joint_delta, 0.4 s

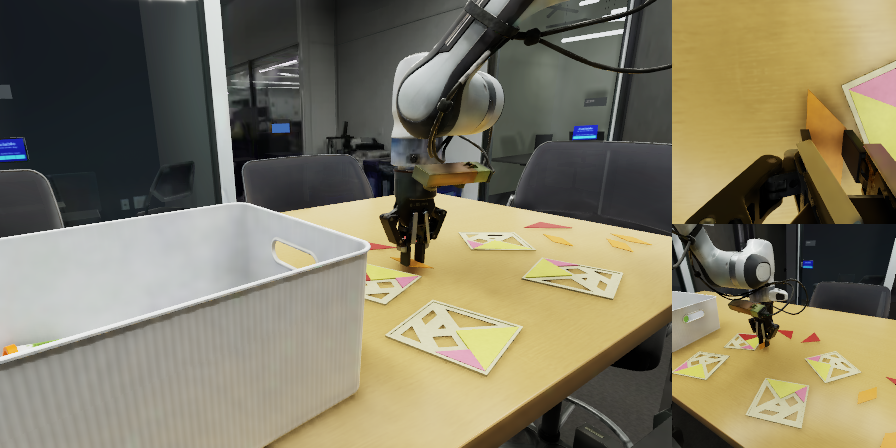R joints -8 22 17 -119 -8 140 13, 574 93 23, -3 3 -100, -1 100 3, 29. Camera 26 535 273, 86 -45 -26, -47 -88 -2

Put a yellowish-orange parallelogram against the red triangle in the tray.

R507471552492511489401471
